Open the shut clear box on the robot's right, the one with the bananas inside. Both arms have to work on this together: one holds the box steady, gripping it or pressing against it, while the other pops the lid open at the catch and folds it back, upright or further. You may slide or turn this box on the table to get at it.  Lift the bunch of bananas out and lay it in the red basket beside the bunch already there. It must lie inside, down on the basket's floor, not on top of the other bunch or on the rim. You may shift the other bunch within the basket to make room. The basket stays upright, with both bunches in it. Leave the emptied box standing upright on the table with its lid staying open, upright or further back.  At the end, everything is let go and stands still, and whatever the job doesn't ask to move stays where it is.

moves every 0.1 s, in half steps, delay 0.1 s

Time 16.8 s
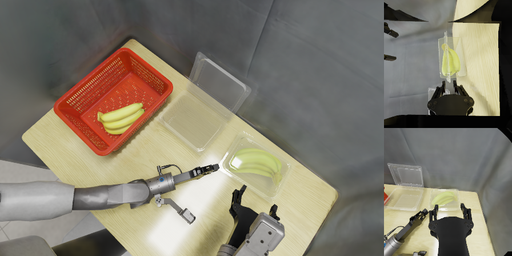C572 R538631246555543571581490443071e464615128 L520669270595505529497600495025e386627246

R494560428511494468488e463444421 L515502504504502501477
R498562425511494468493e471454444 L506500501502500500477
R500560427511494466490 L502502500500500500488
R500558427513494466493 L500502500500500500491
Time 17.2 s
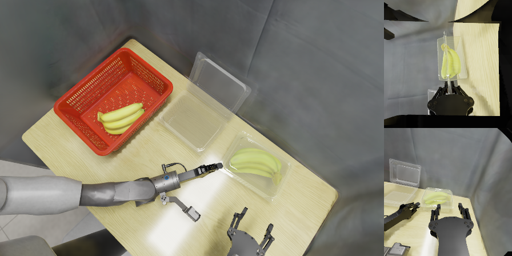C572 R538638233560519578579475444058e457607115 L523669271596504529497600496011e390626249

R501558431513494466491 L487504494498502500491e485502521
R502558435509496466494 L476504488498506502491e470504527
R502552447501496467494 L453504473502514502491
R501548459497496466500 L433506464500516502491
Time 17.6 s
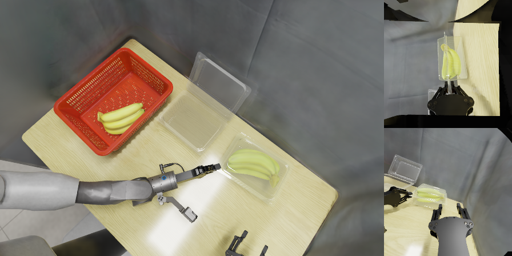C572 R537648220558496581573459446048e455607115 L520669269596504526497600495011e386627253

R502542473486496466500 L415508453500520502491
R503542483479498469500 L404506447500524500491
R502532489474498468500 L409506450500522500491
R501534496470498466500 L418506457498520502491
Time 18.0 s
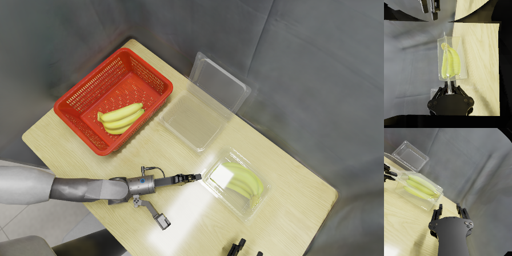C572 R536656215553492584562436455046e456610119 L503669261599504512497600496011e369627257

R502532498469500469500 L444504467498514502491
R500530498469500469500 L460506478500508502491
R496526503475498474500 L480506487500504502517
R495526505480498479500 L491506493500502500517
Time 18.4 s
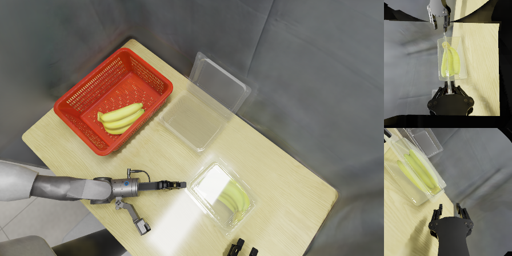C572 R536663215551499586545415473046e456611120 L493669255600504504496600497012e359625260

R490522512486500486500 L497502505498500502514
R488518514490500491500 L496502515497498507500
R486512516 L500500526498494511500
R490510514 L505500532498490512500
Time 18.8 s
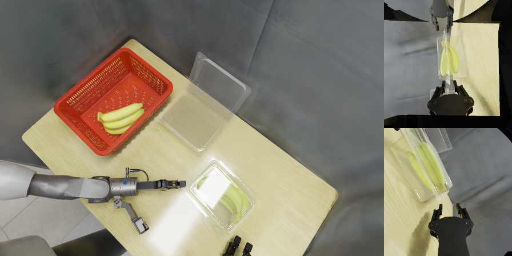C572 R534667217550503586536409482046e456612121 L493670257600508505492600495026e358625261

R491508510 L510496527498492512500
R493506507 L513496518498494511500
R497502505 L510494511
L505494505
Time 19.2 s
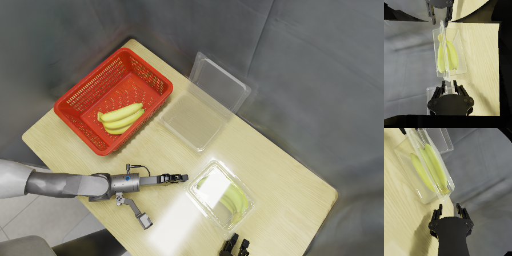C572 R532669219550503586536409482046e455612122 L494670261598517509484598494026e357625261

L502498502
hold
R500500512500494500500 L505500495500494500500
R500498524500488500500 L510500486500488500500
R496498525500492500500 L512502476500494500500
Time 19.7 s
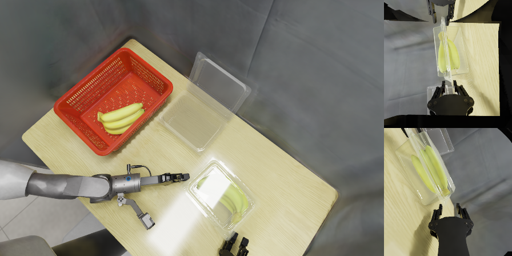C572 R532669221548502588537409482046e456613123 L495670261598516513484599493026e358625260

R489498520 L514504475
R479502522 L517502479
R470500527 L519500469
R464500530 L518500463
